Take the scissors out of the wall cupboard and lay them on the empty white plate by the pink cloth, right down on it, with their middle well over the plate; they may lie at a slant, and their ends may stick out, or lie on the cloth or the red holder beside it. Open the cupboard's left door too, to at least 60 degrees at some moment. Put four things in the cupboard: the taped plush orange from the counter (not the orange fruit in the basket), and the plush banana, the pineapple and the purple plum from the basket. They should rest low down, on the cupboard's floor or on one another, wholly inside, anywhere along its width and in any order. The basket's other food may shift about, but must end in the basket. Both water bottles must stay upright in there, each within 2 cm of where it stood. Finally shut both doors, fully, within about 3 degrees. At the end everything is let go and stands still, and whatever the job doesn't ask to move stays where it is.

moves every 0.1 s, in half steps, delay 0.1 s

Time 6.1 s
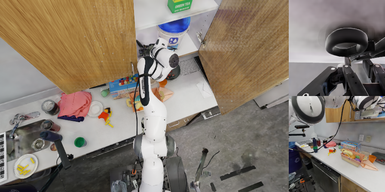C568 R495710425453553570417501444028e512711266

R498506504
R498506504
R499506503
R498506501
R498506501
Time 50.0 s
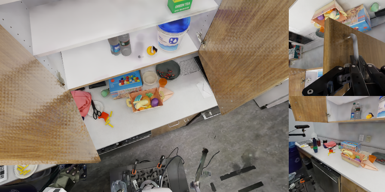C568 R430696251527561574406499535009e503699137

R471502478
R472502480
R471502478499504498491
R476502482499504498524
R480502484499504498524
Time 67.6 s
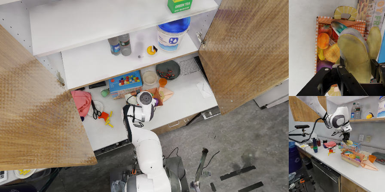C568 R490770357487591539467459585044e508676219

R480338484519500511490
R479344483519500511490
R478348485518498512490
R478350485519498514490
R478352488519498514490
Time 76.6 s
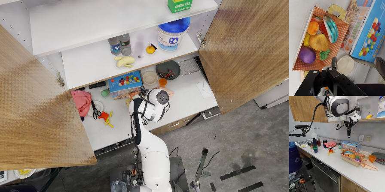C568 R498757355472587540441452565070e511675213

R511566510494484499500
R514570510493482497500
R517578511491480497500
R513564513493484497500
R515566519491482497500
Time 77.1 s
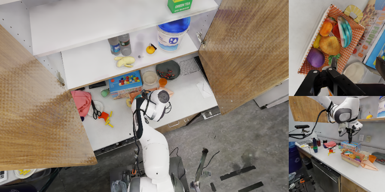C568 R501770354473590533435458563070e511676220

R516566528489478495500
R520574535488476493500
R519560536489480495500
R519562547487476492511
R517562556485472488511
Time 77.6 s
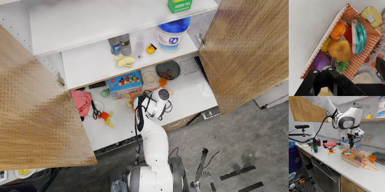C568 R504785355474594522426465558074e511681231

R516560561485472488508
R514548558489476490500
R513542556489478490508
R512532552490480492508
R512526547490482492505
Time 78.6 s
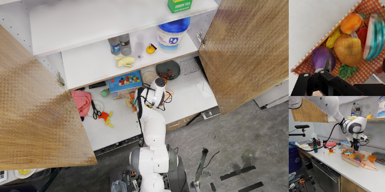C568 R506799365480598506414479547089e510692249

R507514529495488496500
R506510527495488496500
R505506523496490498500
R504502521499492498500
R504500517499494498500
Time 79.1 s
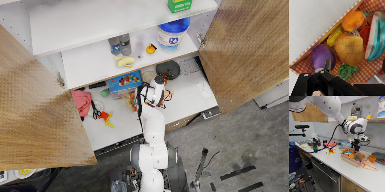C568 R506801368481598503412482545089e510695253

R504498514499494498500
R503498512499494498500
R503498512499494498500
R502498511
R501500509
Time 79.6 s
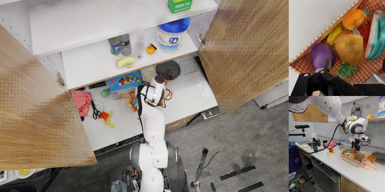C568 R507801369482598503412482543089e510696254

R499502506
R497502502
hold
hold
hold
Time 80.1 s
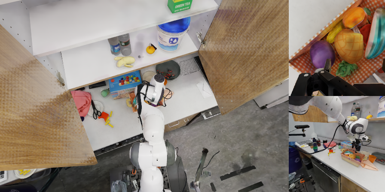C568 R507801370482598502411483542089e509698255

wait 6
R494528499
R488558500
R485578503
R481598508
R480606513
R478602514
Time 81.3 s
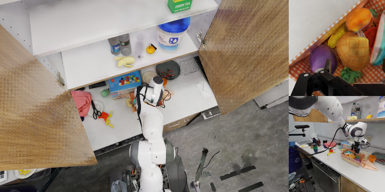C568 R506813369484599500411485542089e509701258

R477600515505500504500
R475598514505500504500
R477592515508502504500
R480566518508502504500
R487538516507502503500
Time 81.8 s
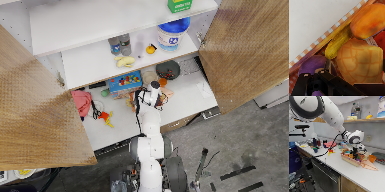C568 R503829369483599500411485542089e508707263

R493520514507502503460
R495508515507502503460
R495506515507502503460
R495508515505502504460
R495508511505502504460
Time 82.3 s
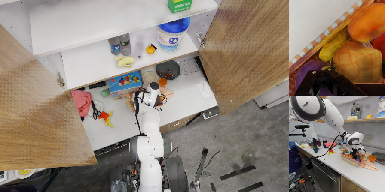C568 R502831369483599501411485542073e507709264

R497508509504500502460
R499506506501500502460
R499504503
R499504503
R499504503
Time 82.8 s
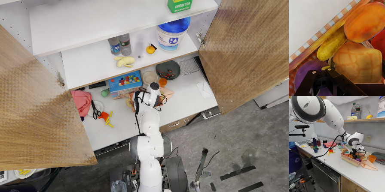C568 R502831370482598502411483542073e507709264

R499504503
R507464500
R516422499
R519382490505498497490
R520350475506496494490
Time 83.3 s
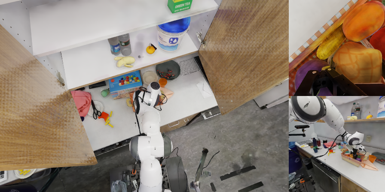C568 R502829372482598504411482542073e508708264

R512332449511490483490
R510368438508492483490
R503374417512490478490
R500378409517490472490
R500370402524488467490
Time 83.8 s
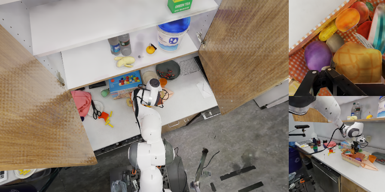C568 R503806373488598513408484535073e507697254

R500398412517492475490
R502430422509498485490
R510462438503502491490
R516482456501504494490
R516490463501506494490
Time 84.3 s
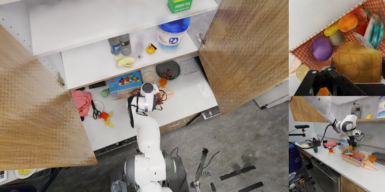C568 R502793365497598522404491528073e506686240

R512488468501504494490
R507486471
R500486478
R500490488
R501496494
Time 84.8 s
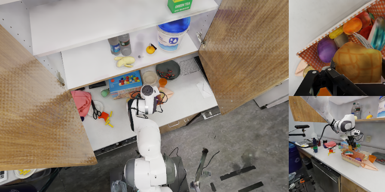C568 R503792361500598522405493529073e506684237

hold
R503504505
R500504507
R500502507
R500502507
R500502507
R500502507
R500502507
R500502507
R481462500504492499490
R463422491512484500490
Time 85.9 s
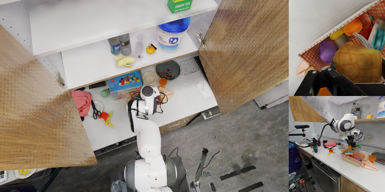C568 R503791360500597523405493529072e506682234

R446384480519478500490
R436360465522474500490
R437352451522470500490
R439356440522470500490
R441362436521470498490
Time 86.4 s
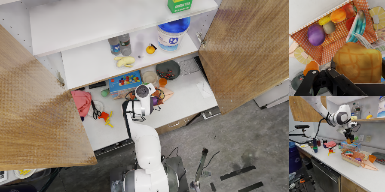C568 R494771361497594534402491517072e507678225

R443366435521470498490
R444370436521470498490
R445372438519470497490
R446372440519468497490
R444374441519468497490
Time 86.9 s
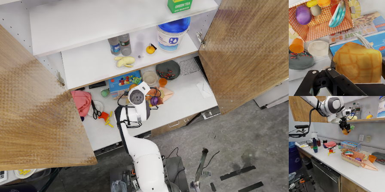C568 R482744356491588547400490499072e509674209

R443374439518470498490
R443376439517470496490
R443376439515470497490
R443374442515470497490
R440370449515468497490
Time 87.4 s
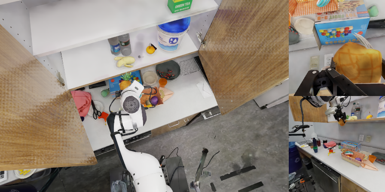C568 R470717349483579559402494479072e513673197

R438370452515468497490
R429376475515470497490
R421386499513470498490
R423422532509476499490
R427456557503482498490
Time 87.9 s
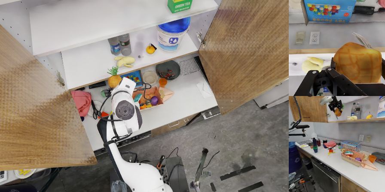C568 R458693346474570566407499464072e513673195

R433482577499486498490
R438500591496490498490
R441504596496492501490
R442506598496492501490
R441506596496492501490
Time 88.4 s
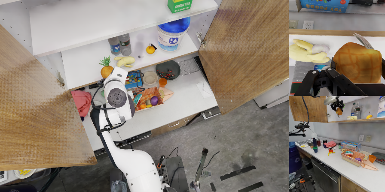C568 R449692360473570567408501461072e507674208

R443504595496494501490
R443504595496494501490
R444510594494494502490
R443514592494494502490
R447516587494494502490
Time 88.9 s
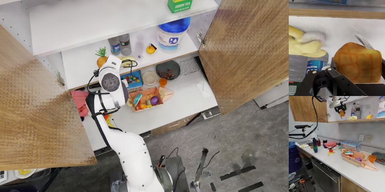C568 R441695377473569567408502461072e500679225

R457512566494494502490
R465520552494494502490
R473524539494494502490
R476526530495494503490
R480526525495494503490
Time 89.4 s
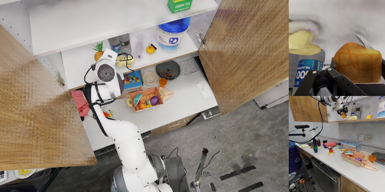C568 R436698387473570566408502461072e494685236

R483522518495494503490
R487518516497494502490
R487516513497494502490
R487514513497494502490
R487514513498494504490
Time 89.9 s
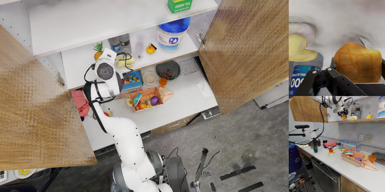C568 R435703390473570566408502461072e493687240

R488514515498494504490
R490510511498494504517
R491504508498494504517
R493500504498494504517
R493498504498494504510
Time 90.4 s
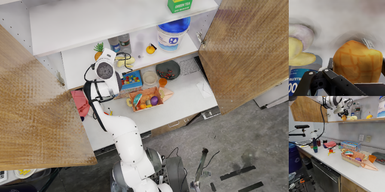C568 R434705392473571565408502460089e492689241

R494500502498494504500
R494502502498494504500
R496504501
R498504501
hold
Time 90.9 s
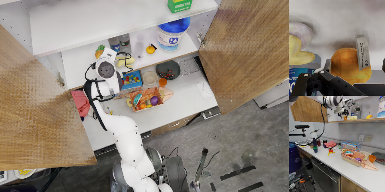C568 R433704393471570565409500459089e492689242

hold
R499500496
R499500496
R499500496
R502502496
